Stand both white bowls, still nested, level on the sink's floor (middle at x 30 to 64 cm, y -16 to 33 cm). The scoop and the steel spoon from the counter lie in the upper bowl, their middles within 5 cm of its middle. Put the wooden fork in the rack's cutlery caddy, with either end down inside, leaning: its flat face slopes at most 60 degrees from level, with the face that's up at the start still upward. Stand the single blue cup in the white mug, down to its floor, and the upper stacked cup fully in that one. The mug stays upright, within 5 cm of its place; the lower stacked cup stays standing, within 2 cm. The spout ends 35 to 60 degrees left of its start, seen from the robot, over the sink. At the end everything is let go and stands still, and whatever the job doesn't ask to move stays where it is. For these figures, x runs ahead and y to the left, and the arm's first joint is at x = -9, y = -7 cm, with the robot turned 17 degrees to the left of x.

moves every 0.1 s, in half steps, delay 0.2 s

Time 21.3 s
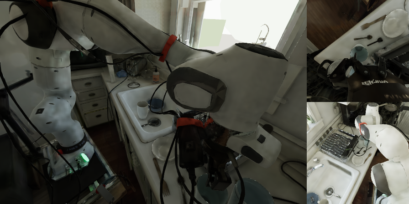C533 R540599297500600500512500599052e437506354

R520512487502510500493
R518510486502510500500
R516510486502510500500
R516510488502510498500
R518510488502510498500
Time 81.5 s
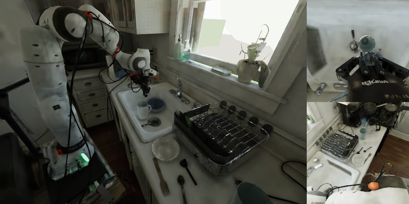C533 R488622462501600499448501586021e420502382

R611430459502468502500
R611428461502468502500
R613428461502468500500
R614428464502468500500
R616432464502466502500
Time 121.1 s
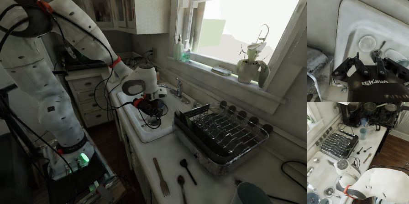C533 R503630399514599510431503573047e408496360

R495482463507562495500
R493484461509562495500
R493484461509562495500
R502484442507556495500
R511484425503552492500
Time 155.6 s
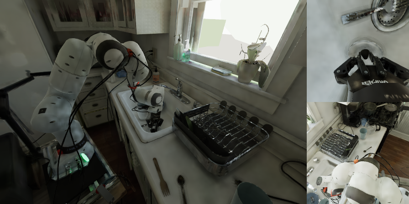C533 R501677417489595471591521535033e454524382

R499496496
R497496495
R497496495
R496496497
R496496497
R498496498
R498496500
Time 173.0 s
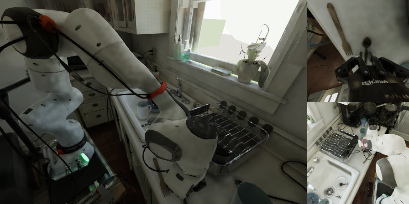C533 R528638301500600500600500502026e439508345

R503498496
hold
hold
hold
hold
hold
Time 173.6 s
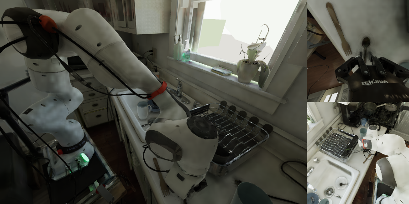C533 R528638300500600500600500502026e439508345

R500498502500500500474
R500498502500500500474
R500498502500500500476
R498498502500500500486
R498498502500500500493
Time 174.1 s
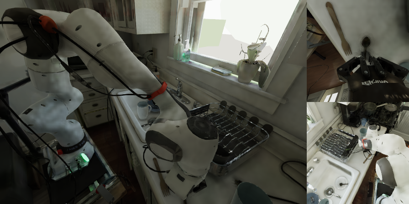C533 R528638300500600500600500502007e439508345

R498498500500500500494
R495474507500500500494
R492452513
R480448540500496500494
R466450568498492502494
R455460587498488502494
R442472599495488503494
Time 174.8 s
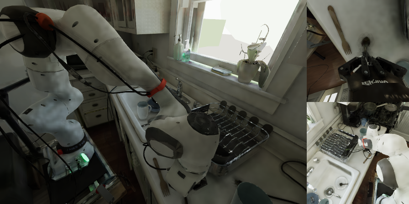C533 R529634303502600501600498504006e436506346

R435476602496490501494
R434478598494490501494
R436480596494490499494
R438480594494490497494
R440482593492492497494
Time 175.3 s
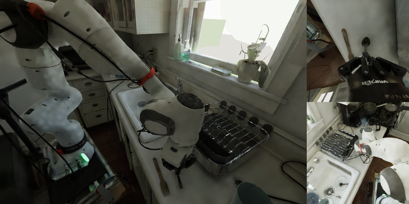C533 R523630321500600500599500514006e427501351

R441482591492492497494
R443482591493492495494
R445482589493492495494
R445482589493492495494
R445482589495490495494
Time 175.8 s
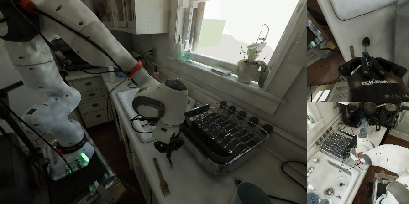C533 R515628338499600499597501522006e418498355

R447482589495490495494
R451484590495492495494
R455486591493492495494
R457488589493494495494
R465492590491498495494
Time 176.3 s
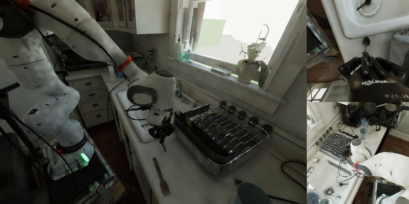C533 R509626355500600498595501530006e410496358

R471494591491502495494
R477496590491504495494
R483498589491504495494
R488500587489506494494
R494500586489506494494
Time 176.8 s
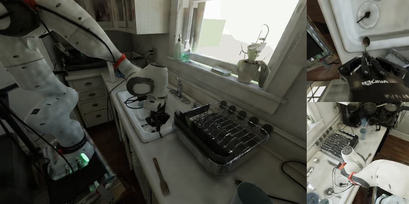C533 R506625374501600494594501533006e407496360

R499504589489506494494
R505508592491506495494
R509512590490508497494
R512530587490508497494
R513544581488508496494
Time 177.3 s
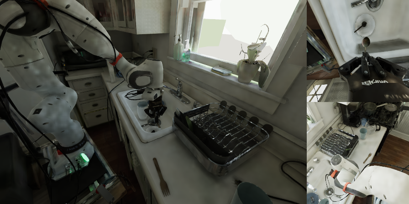C533 R505626391504599490595499532006e409496364

R512556574488508498494
R513574563490508499494
R515588549490508497494
R519596539493508495494
R518602533493508495494
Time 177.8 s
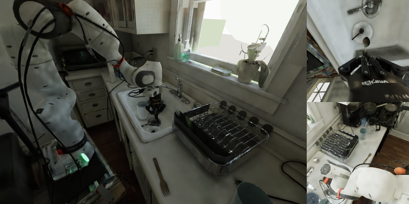C533 R505635404504599484596501529006e419499368

R516604529493508495494
R515598524493506495494
R516574518495506495494
R514564516497504495494
R514554514497504493494
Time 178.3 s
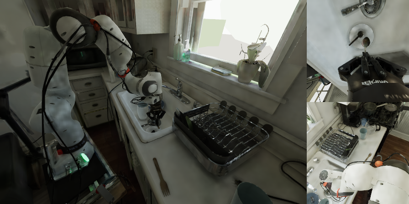C533 R506652408504598480596502526006e433505373

R514548514497504493494
R510544514497504493494
R510538512497504493494
R509532509497502493494
R509528509497502493494
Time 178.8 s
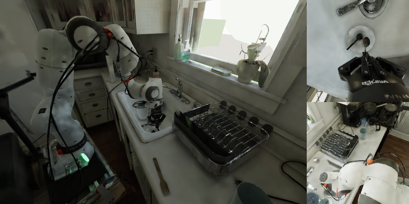C533 R507660410504598478597502525006e440510376

R509526509499502494494
R507524509499502494494
R507524507499502494494
R505518505499502494494
R505514505499502494494
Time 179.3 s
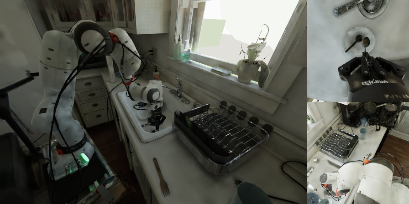C533 R507664410504597477597502524006e443512377

R505508505499500494494
R505506505499500494494
R505504505499500494494
R505504505499502494494
R501506504
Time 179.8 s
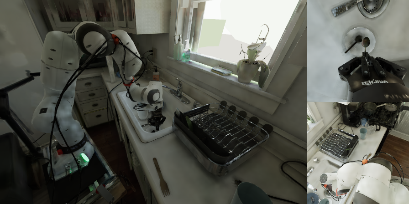C533 R508665411504597477597501524006e444513378

R500504502
hold
hold
hold
hold
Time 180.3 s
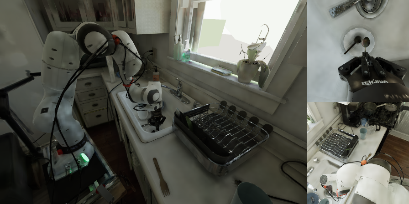C533 R508665411506597477597499523006e444514379

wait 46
R504520501
R506536501
R506548501
R510556499
R512554502
R514548504
R517542506
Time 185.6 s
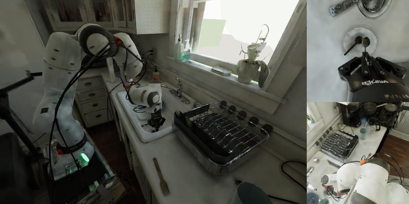C533 R507670410505597477597500524006e446515380

R519538509
R519536509
R519538509
R519534509
R517530508
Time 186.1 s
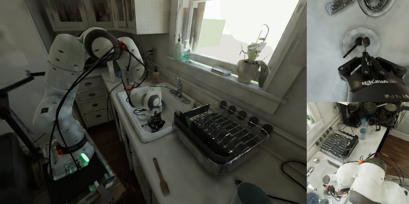C533 R507674410505597478597501524006e448518381

R517526506
R515522506
R515520506
R515518506
R515518506
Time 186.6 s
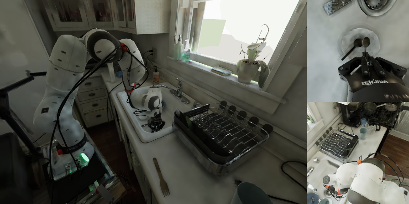C533 R507676410505597478597501524006e450519382

R513516508
R509512505
R506508503
hold
hold
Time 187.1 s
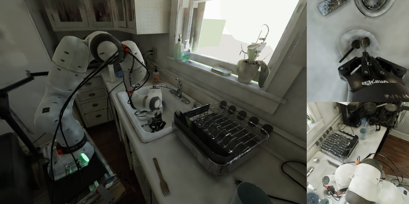C533 R509678411506597477597500523006e451521383

R500496500
R498496500
R498496502
R498496500
R498496500
R498496500
R498496500
R498496500
R498496500
R498496500
R498496500
R498496500
R498496500
R496498499
R496498499
R496500497500500502514
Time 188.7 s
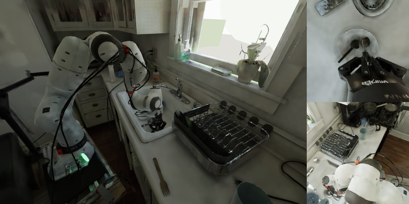C533 R509678411507597477597499523006e451521384

R496498497500500502514
R496498497500500502513
R496498497500500502505
R497478495
R495458495
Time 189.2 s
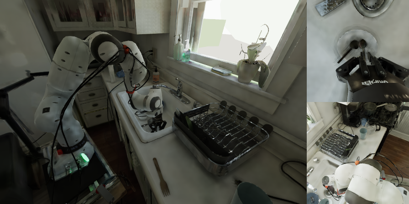C533 R509678411507597477597499523019e450520383

R493428491498496502500
R490404486498490502500
R484388482498488502500
R481380477497486504500
R481412479497488504500
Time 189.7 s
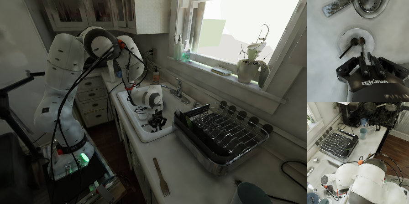C533 R510667412508597478597498526019e445515380

R482446481497492504500
R486478488
R489498490
R493502495
R497502495
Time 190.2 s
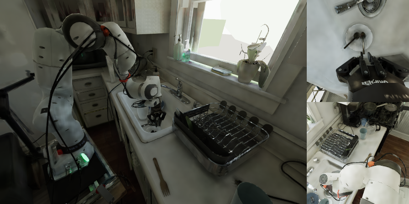C533 R508656409509597477595498530019e436508376

hold
hold
hold
R504500503
R504500503
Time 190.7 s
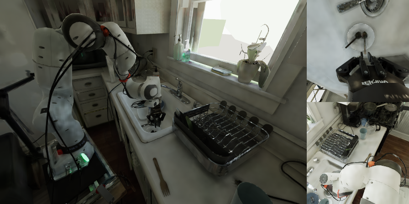C533 R507656409507597477595500530019e436508376

R504500503
R506500503
R506500503
R504500503
hold
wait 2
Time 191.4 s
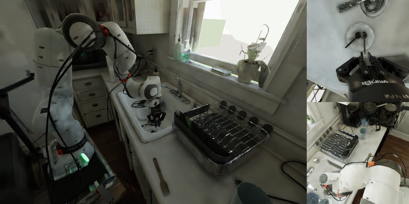C533 R507656409508597477595500531019e436508376

hold
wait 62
R494462487498492498514
R487422476494486497514
R479388461490478497512
R467364445488472496500
